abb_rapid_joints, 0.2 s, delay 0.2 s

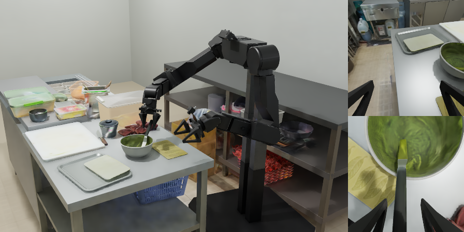R joints -54 16 66 -78 -54 -1 76, 506 -4 104, 19 25 -95, 80 -60 0, 49. L joints -2 -9 6 114 9 -1 -43, 437 273 149, 93 3 -36, 3 -100 -2, 99. Camera 966 1700 800, -31 -89 -34, -94 33 0
T_ROB_R: MoveAbsJ [-54.2,16.5,65.7,-77.9,-53.7,-0.5,75.6], vmax, fine, tool0;
T_ROB_R: g_MoveTo 49.4;
T_ROB_L: MoveAbsJ [-2.1,-8.6,5.8,113.5,8.9,-1.3,-43.0], vmax, fine, tool0;
T_ROB_L: g_MoveTo 99.0;

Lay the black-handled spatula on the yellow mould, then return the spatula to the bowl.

T_ROB_R: MoveAbsJ [-54.1,16.3,65.8,-77.7,-54.4,-0.5,75.4], vmax, fine, tool0;
T_ROB_R: g_MoveTo 48.8;
